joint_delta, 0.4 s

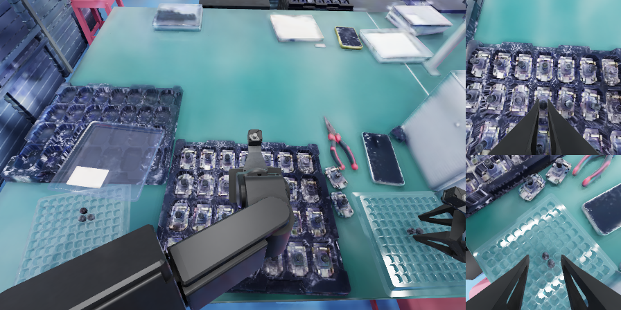R joints -50 59 72 -52 -46 53 14, 452 -449 47, 31 40 -86, 79 -61 0, 51. L joints 53 9 -76 53 63 61 -38, 567 -79 64, 59 1 -81, 2 -100 0, 13. Camera 330 -21 518, 55 -4 -83, -2 -100 3

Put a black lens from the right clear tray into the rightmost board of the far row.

R495500505501502501500501 L498500505495503499499494
